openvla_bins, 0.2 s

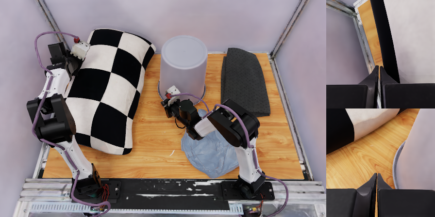R -2 -28 1056, -64 -56 53, 75 -59 29, 0. L -409 -196 1043, -3 -38 92, 84 49 22, 0. Camera 962, -3 -50 -87

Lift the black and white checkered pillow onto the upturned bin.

119 125 138 128 128 129 0 117 132 136 133 155 116 0
